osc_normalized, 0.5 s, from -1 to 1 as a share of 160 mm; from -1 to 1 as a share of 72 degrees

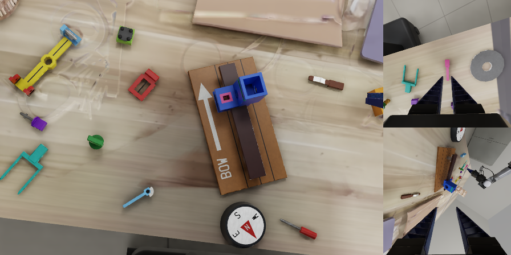R 327 -140 153, 9 88 -46, -40 45 80, 50. L 187 540 42, -23 5 -97, 28 96 -1, 22. Camera 126 220 847, 17 -10 -98, 9 -99 12

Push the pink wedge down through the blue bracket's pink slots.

[0.000, 0.000, 0.000, 0.000, 0.000, 0.000, 0.01, -0.003, 0.002, -0.101, -0.006, 0.018, -0.003, 0.59]
